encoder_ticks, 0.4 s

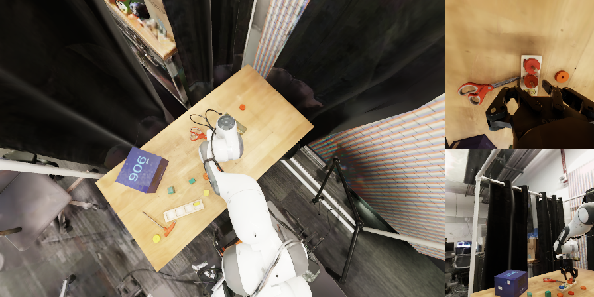R joints -7 32 -13 -99 10 129 -130, 637 -205 35, 0 0 -100, -96 -27 0, 56. Camera 443 -60 983, 19 -13 -97, -56 -83 0
1971,2413,1901,927,2156,3517,571,56

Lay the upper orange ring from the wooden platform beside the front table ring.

1971,2415,1901,929,2156,3517,571,16
